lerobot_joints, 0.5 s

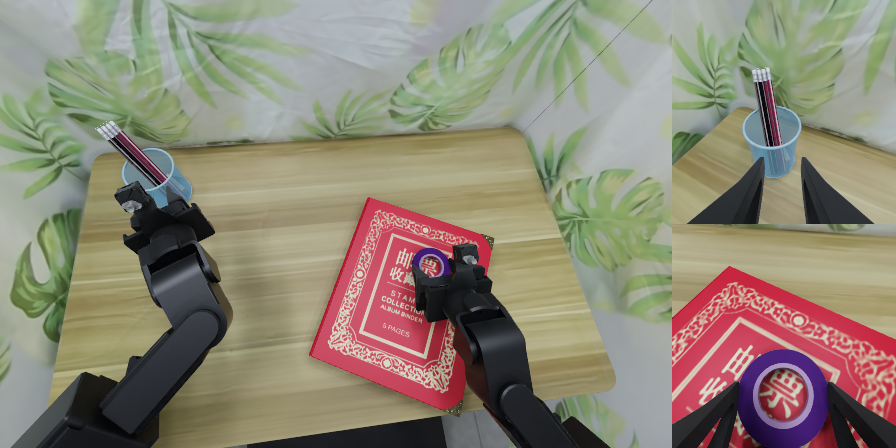R joints 0 18 30 -116 -6 -29 61, 385 -153 83, 75 6 -66, 9 -100 1, 67. L joints 26 -31 -46 101 23 69 -35, 519 293 167, 87 40 -28, 41 -91 0, 28. Camera 285 61 620, 35 -8 -93, -10 -99 5
{"right_j1.pos": -0.4, "right_j2.pos": 18.3, "right_j3.pos": 30.0, "right_j4.pos": -116.2, "right_j5.pos": -6.3, "right_j6.pos": -29.4, "right_j7.pos": 60.7, "right_grip.pos": 67, "left_j1.pos": 26.4, "left_j2.pos": -31.0, "left_j3.pos": -46.4, "left_j4.pos": 100.6, "left_j5.pos": 23.1, "left_j6.pos": 68.7, "left_j7.pos": -34.6, "left_grip.pos": 28}

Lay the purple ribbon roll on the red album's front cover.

{"right_j1.pos": 0.2, "right_j2.pos": 18.3, "right_j3.pos": 30.0, "right_j4.pos": -115.4, "right_j5.pos": -7.0, "right_j6.pos": -29.4, "right_j7.pos": 59.6, "right_grip.pos": 88, "left_j1.pos": 26.5, "left_j2.pos": -30.8, "left_j3.pos": -46.5, "left_j4.pos": 100.7, "left_j5.pos": 22.6, "left_j6.pos": 68.7, "left_j7.pos": -35.2, "left_grip.pos": 28}
